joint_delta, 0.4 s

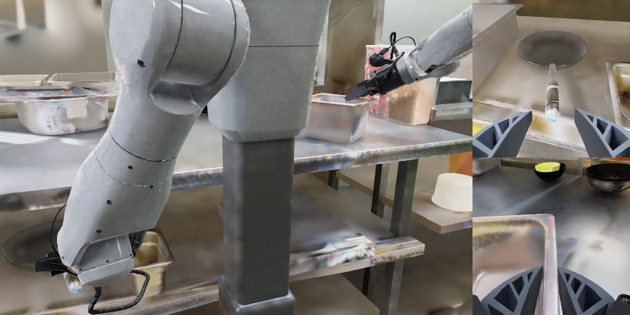R joints 38 27 -59 -85 52 -3 48, 353 -443 402, 70 52 -50, 56 -82 -7, 14. L joints 142 -100 -111 -84 -6 -27 -14, 108 315 166, 82 21 -54, 25 -97 0, 53. Camera -618 240 575, 90 -31 -29, -32 -95 0

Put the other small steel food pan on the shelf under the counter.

R486504525488499513504486 L500500500500500500500501
